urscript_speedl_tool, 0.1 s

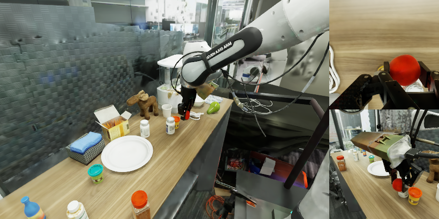R 100 421 679, -5 100 5, -56 1 -83, 40. Camera 530, 0 49 87, 100 0 0

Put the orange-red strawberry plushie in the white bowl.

speedl(in_tool([-0.015, -0.141, -0.015, 0.03, -0.06, 0.01]), a=5)
rq_move(254)
